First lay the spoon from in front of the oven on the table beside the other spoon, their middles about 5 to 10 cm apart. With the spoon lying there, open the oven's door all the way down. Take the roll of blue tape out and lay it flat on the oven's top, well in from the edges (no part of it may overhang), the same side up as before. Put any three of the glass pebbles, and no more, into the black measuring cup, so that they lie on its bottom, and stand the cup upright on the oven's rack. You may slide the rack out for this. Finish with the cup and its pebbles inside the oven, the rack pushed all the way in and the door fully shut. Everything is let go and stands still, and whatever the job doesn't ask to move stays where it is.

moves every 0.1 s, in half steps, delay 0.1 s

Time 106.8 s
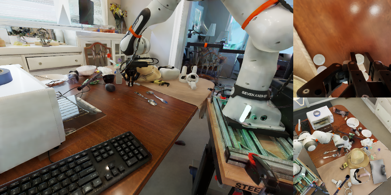C525 R478594488499600500411500455019e546459420

R506480494499500498481
R504464495499500498481
R486438483502492499490
R467414471503484498490
R449402461506478498490
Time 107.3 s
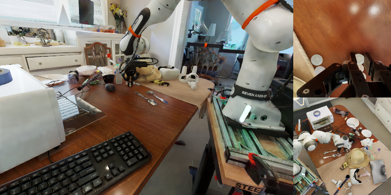C525 R476593487499600501411499454019e546459419

R442402454509472496490
R442410454509470496490
R462430470508478495490
R460434478508476495490
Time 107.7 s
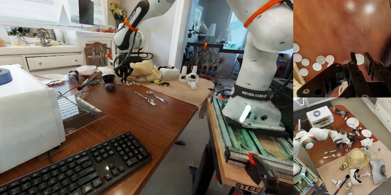C525 R466584478497600505418500443019e546455413

R455434486510474494490
R444428483513470494490
R431426497516462495490
R425426512516456495490
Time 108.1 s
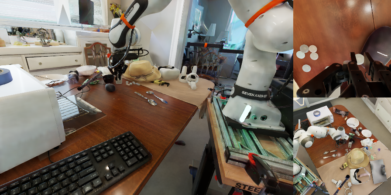C525 R457579473496599510425503434019e545455410

R444438524513462494490
R453452556513462494490
R459464581516460495490
R462472593514462496490
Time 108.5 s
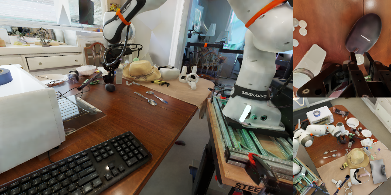C525 R447572474493599515437508423019e543456409

R468478606513464494490
R470480612513466494490
R473480610511468495490
R477480598509472496490
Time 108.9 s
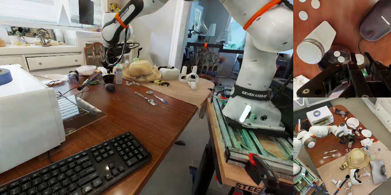C525 R443572485491597520449513415019e542462413

R481488581507476496490
R485494566507480496490
R489498557506482494490
R491498549506484494490
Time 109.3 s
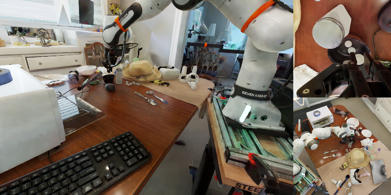C525 R440574495488597523457516411019e541469418

R493494545504486495490
R495490544504488495490
R496488543504488495490
R498486542504488495490
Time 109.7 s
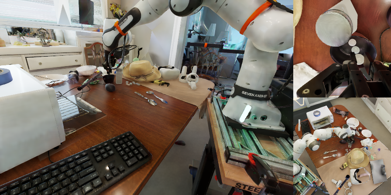C525 R439577498488596524461517410019e540473420

R499486539504488495490
R501482535502490496490
R502480532502492496490
R504476528502494496490
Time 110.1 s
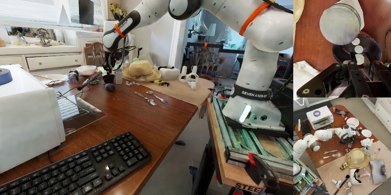C525 R438579500487596524463518409019e539476421

R505474526502494496490
R505472523502494496490
R505472523502494496490
R506476520501494497490
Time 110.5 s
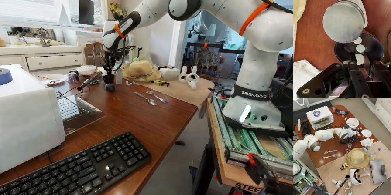C525 R438578501487596525464519409019e539477422

R506484513
R505490504
R503496498
R500498493
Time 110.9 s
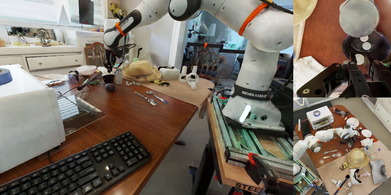C525 R438576504487596525466519408019e540477424

R500500493
R502498496
R503498498
R503498498
